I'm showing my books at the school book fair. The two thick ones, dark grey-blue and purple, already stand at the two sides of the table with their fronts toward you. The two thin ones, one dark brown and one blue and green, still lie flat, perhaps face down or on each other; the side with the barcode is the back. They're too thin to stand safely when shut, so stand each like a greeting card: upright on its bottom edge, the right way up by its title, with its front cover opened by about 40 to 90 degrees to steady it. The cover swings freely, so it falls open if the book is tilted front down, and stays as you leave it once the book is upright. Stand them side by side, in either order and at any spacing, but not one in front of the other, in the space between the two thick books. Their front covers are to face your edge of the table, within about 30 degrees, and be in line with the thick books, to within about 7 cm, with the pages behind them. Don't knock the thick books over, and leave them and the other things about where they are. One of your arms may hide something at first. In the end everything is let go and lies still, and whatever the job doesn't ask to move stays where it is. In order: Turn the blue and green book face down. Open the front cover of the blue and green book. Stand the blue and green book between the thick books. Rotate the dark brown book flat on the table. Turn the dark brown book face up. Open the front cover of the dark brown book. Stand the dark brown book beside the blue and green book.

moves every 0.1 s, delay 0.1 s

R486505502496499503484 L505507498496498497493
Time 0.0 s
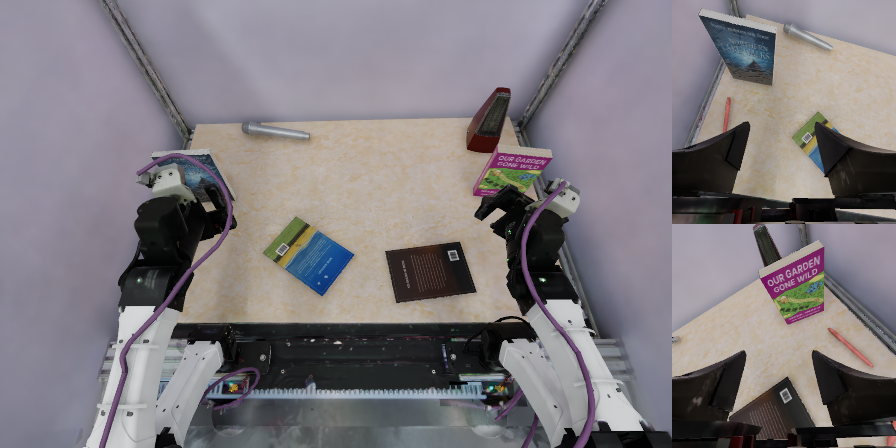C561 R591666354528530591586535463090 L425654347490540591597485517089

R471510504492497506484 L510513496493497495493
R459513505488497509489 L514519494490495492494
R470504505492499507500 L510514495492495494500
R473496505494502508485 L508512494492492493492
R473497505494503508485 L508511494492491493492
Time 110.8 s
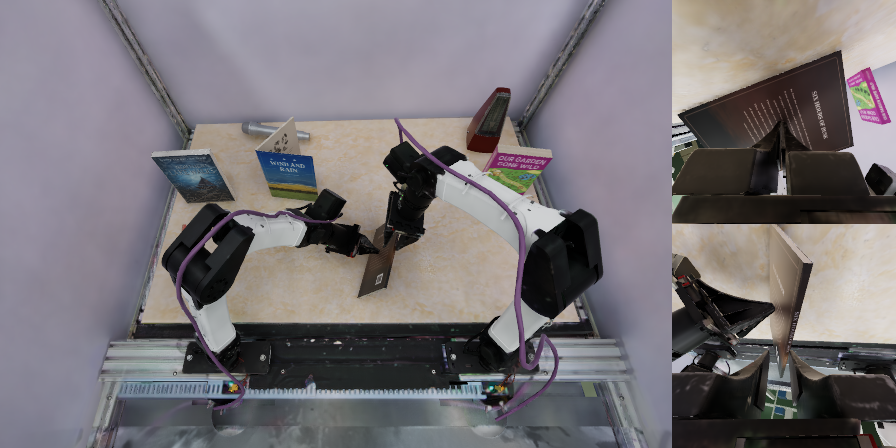C561 R526681338479598499595521478026 L519701341567574506531465588000

R474505519511499508500 L502496498500502497500
R472507518509499507500 L499496499500503497500
R470509518507499507500 L497497499500503497500
R468509518505499507500 L494498500500502498500
R467509517504499507500 L491500500
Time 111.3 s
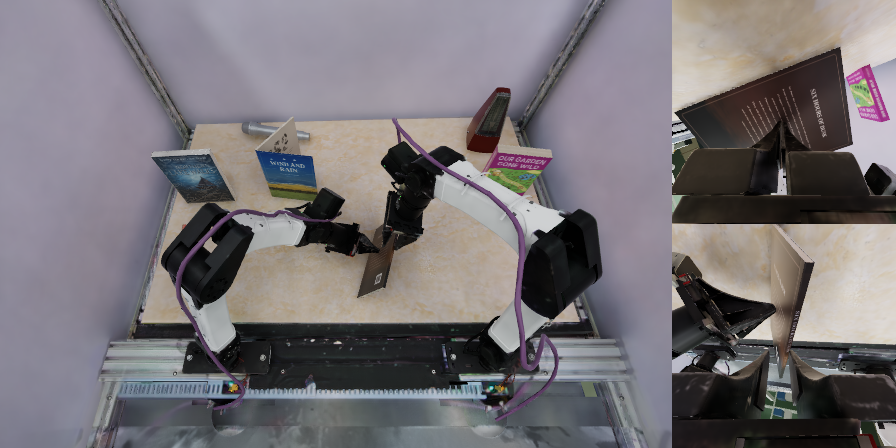C561 R525681338479598500596521479026 L518700342569572504531465588000

R466511517504500507500 L489501501
R466512517504500507500 L487501501
R467515516503500506500 L486502501
R468518515502500505500 L485503502
R469520514502500503500 L484504501
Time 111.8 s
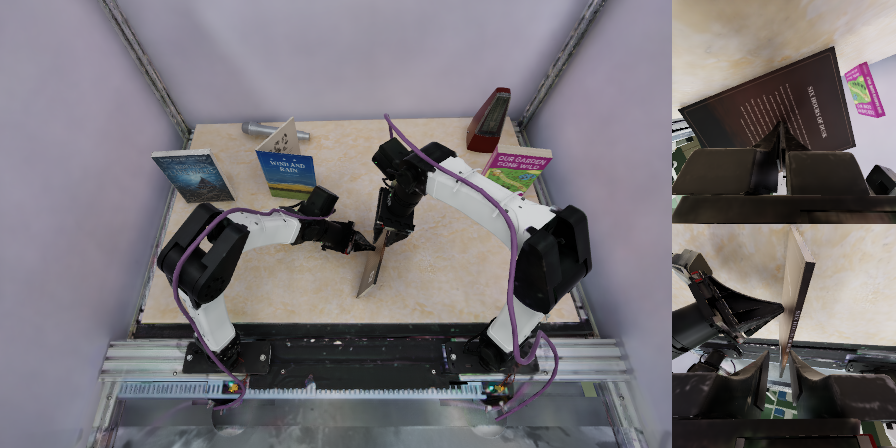C561 R518679340475597501595524479026 L516698343571570505530463588000

R472522513 L483505501
R474524512501500501500 L483506500500501503500
R477526511 L483506499500501503500
R481527509500500499500 L484506497499502503500
R485528507499500498500 L485506496499503503500
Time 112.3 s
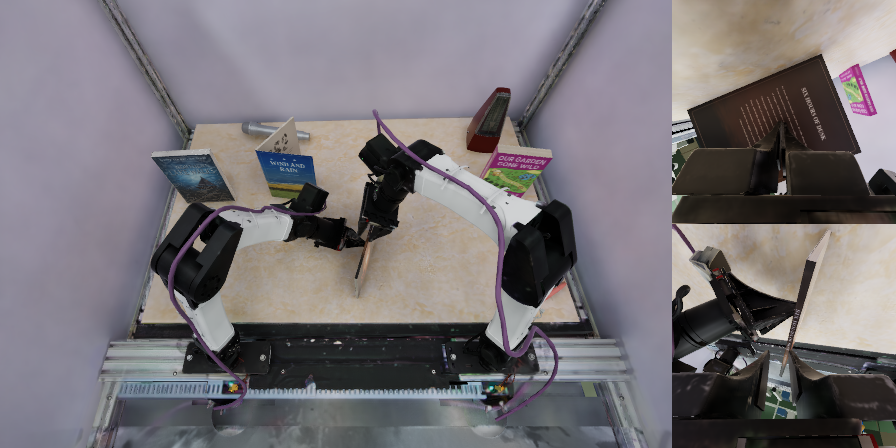C561 R508678343467594502592533479025 L510698346571570507529462588000

R492528505499500496500 L488506494499503502500
R498527503499500495500 L490505493498503502500
R501519501499500495500 L489505494498502503500
R500504504503501499500 L486507496499501504500
R498497506504501501500 L485508497499500504500
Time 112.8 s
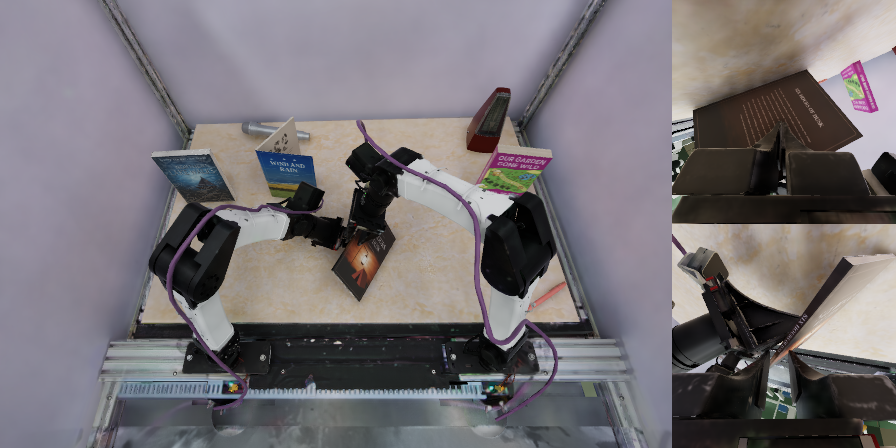C561 R503685343468595499593531479024 L510698345573569505531461587000

R497496507504501502500 L483509498498500505500
R498496507504501501500 L483510498498499505500
R500497506504501501500 L485510498498499505500
R501497505503500500500 L487510497497499506500
R502497504 L488510496497500506500
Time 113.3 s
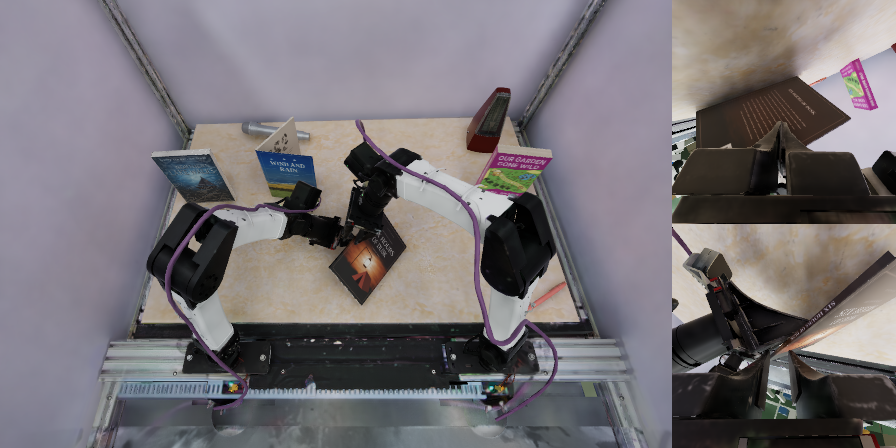C561 R502685344466594501592534479024 L508697346573568505531460586000

R503498504 L488510496497500506500
R503497504 L488510496497499505500
R503497504 L490509497498499505500
R503498504 L492507498498499504500
R503498503 L495506498499499503500
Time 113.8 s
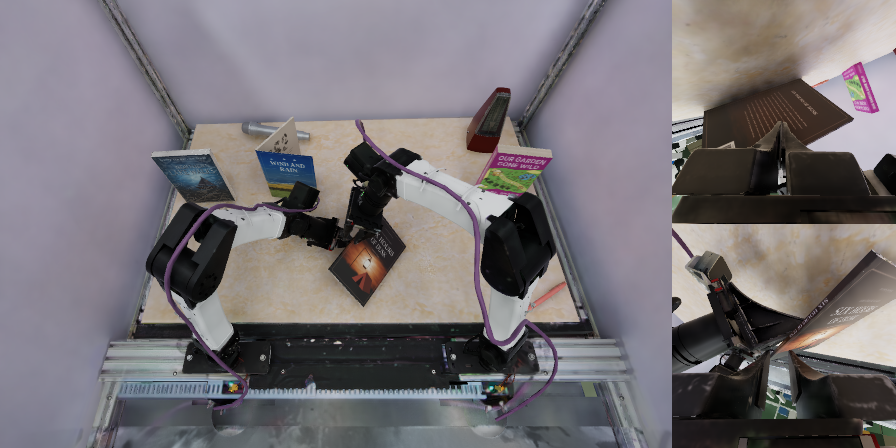C561 R502685344466594501592534479024 L506699345571570504532463587000

R503497503 L497504499
R502497503 L498503501
R502497502 L499501501
R502497502
R501497502
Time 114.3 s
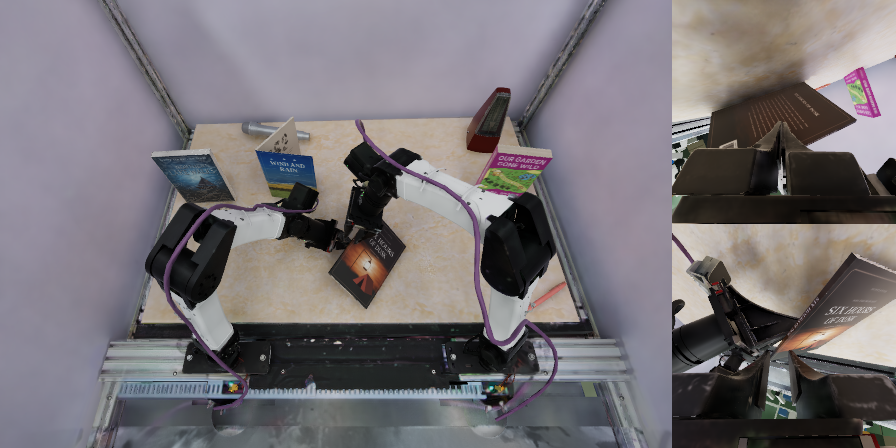C561 R502685344466594502592533479024 L505700344570571503533464587000

R501497501
R501497501
R501497501
R501497501
R500497501
R500497500 L501499501
R500497500
hold
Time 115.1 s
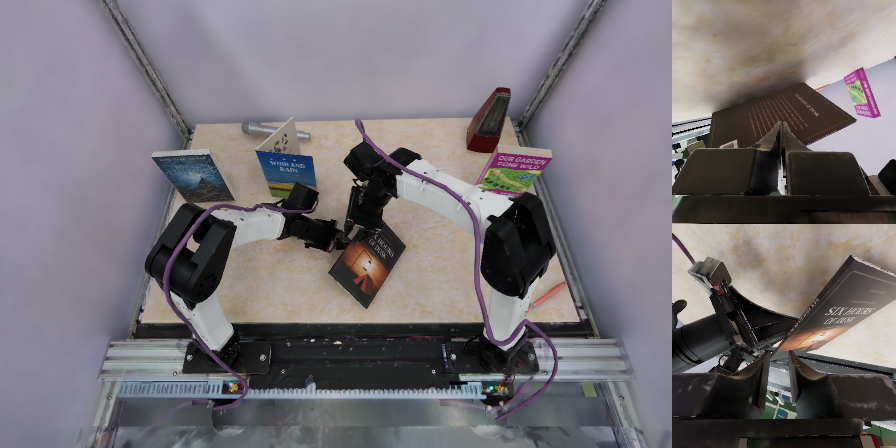C561 R502685344466594502592534480024 L505700344570572504533464587000

hold
hold
hold
hold
hold
hold
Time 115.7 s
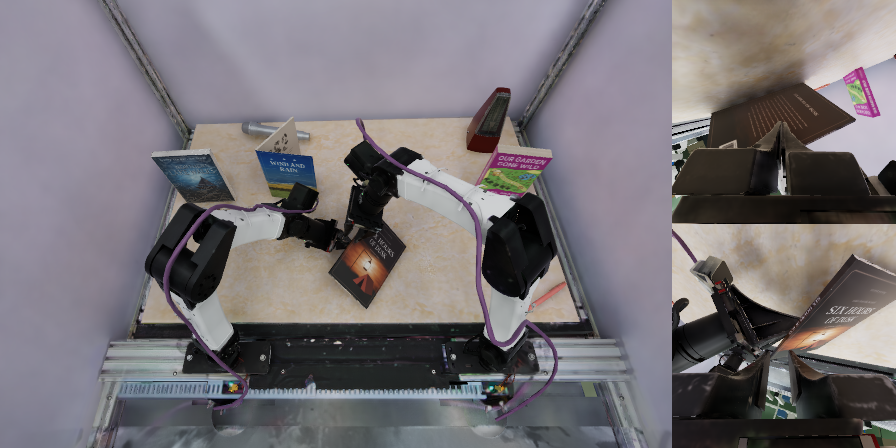C561 R502684344466594503592534480024 L505700344570571504532463587000

R504500497 L496501504500500501500
R507499494500501499500 L492501507501500503500
R512498490500501498500 L487506511502500505500
R518501486499501497500 L485510514504500507500
R522507484497501495505 L485513515505500510500
R525513483496501494505 L486516516506500511500
R525517484496501494506 L487520514506500513500
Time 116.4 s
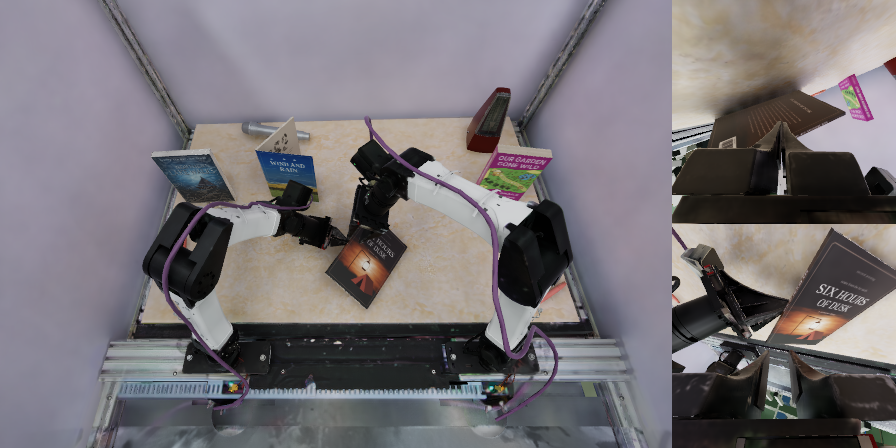C561 R506681342465594505592535480029 L501701349566575509532461586000

R526519483497500494500 L488523513506500514500
R527520483497500494505 L489526512505500515500
R527522483498500495500 L488527512505499516500
R523522486499500495500 L489527511506499517500
R519522490499500496500 L489525511506499518500
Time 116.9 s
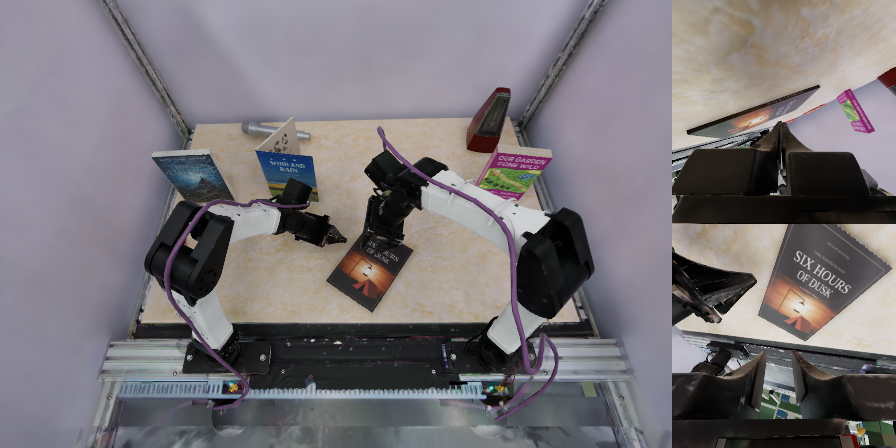C561 R516685335471596502593529478034 L497706353556581517535459584000

R515522493500500497500 L492523510507499518500
R515525494500500497500 L495521508506500518500
R516528493500500496506 L495518507506500518500
R515529493500500496506 L495515507506499517500
R513530495500500497506 L492514509505499517500
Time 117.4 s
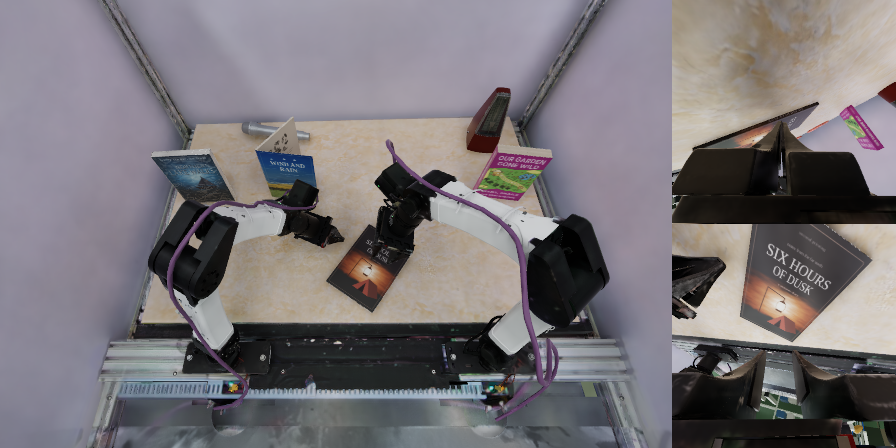C561 R521690333473596502594526478037 L496710355544586525539457581000

R511531495500500497500 L489513510505499517500
R508525498 L490511509503499514500
R505523499 L488510508502500513500
R504522499501500498500 L487511506502500513500
R504520498 L489511504501501512500
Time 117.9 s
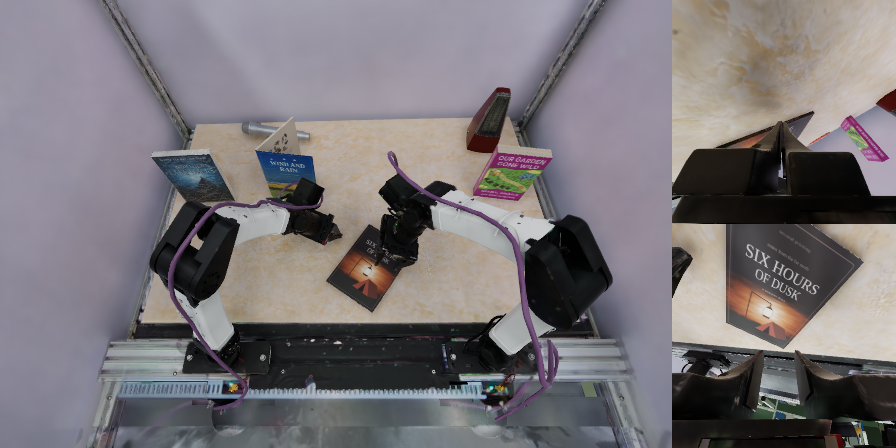C561 R524696331475597502594525478041 L494710359534589531541456580000

R505520497 L490506504501501511500
R504518498 L492503503500501509500
R504518498 L493502503500501508500
R504517497498500497500 L495500501500501507500
R504517497498500497500 L495497501500502507500
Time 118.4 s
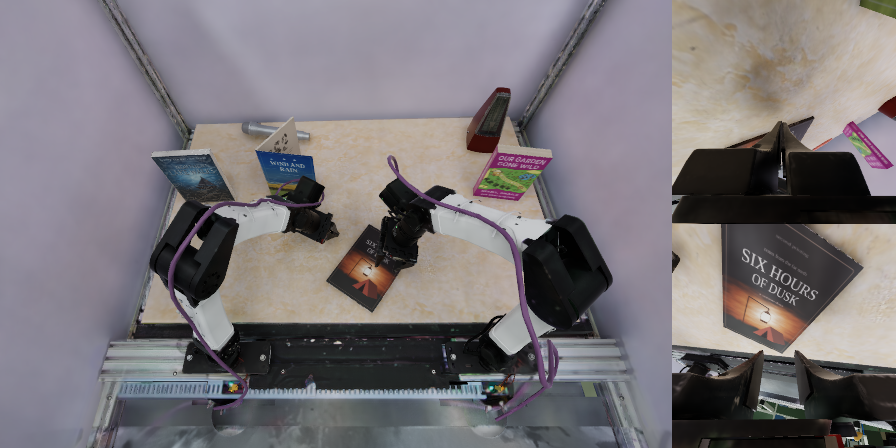C561 R524699332475597504594525478041 L492710360528590533543457580000

R504518496498500497500 L497494501500502506500
R505520496498500497500 L498491501500502505500
R505519495497500496500 L498493501500502505500
R505518495497500496500 L498495500501501505500
R504517496497500496500 L498496501501501504500
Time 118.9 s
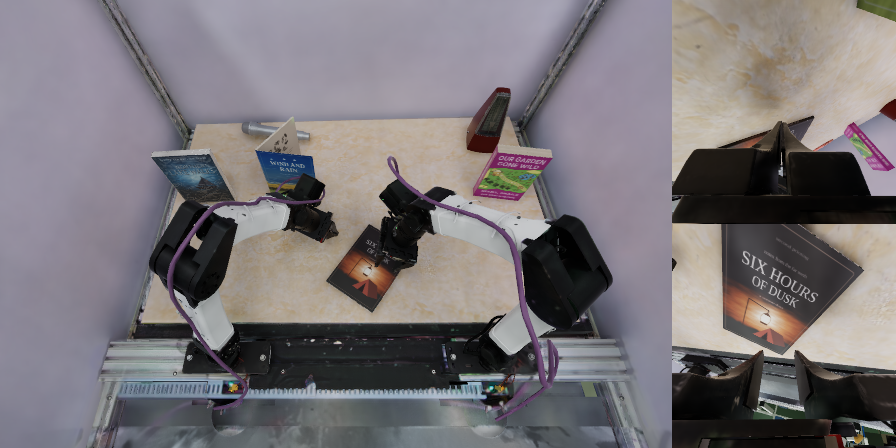C561 R524699332475597504594525478041 L491709360527591532544459580000

R505517496497500497500 L498497501501501504500
R505517496497500497500 L498497501501502504500
R504515495497500497500 L498498500501502504500
R503511496498499498500 L499498501501502504500
R501504499 L499498501501501503500
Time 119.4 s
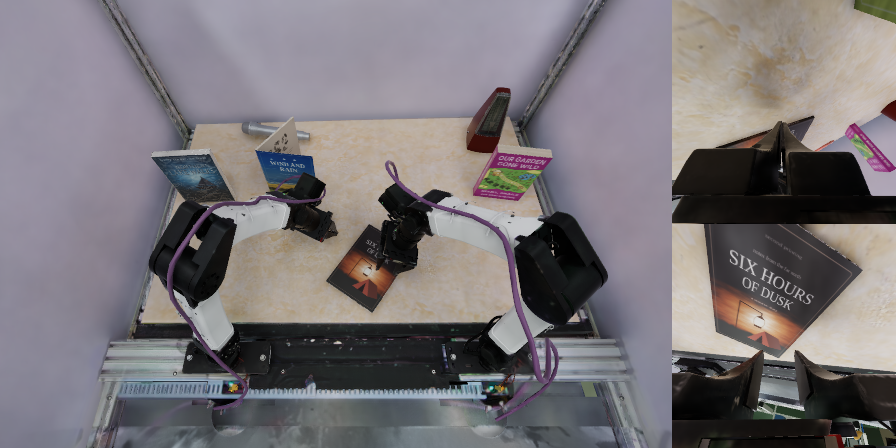C561 R525703331478598502595522477041 L491709360525591532545460579000

hold
hold
hold
hold
hold
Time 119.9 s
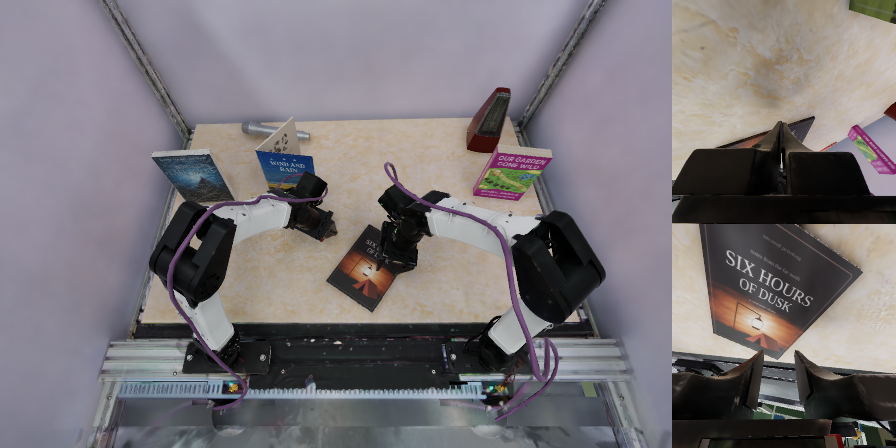C561 R525704331478597502595522478041 L491708360524592532547460579000

hold
R506502494 L506502494
R511505489 L512504487500499499500
R515510485500499500500 L516507482
R514509488 L516510480500497499500
R507503496503498502500 L509511486499495499500
R502505500503499503500 L503512494500495499500
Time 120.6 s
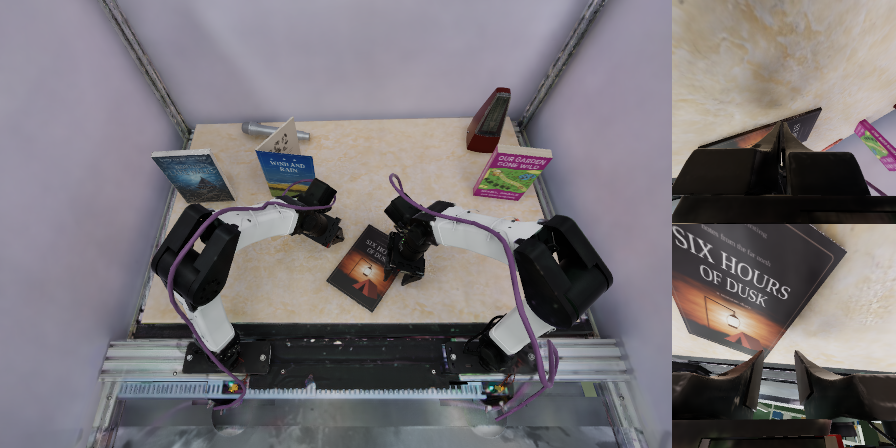C561 R531709325481598499596519478041 L496710354524592531549461578000

R499506502503499503500 L500512499500495499500
R499507501503499503500 L499513500500496499500
R498507502502500502500 L499515499500496499500
R495506504502500502500 L498516498499497500500
R495506505502500502500 L498518497499497500500
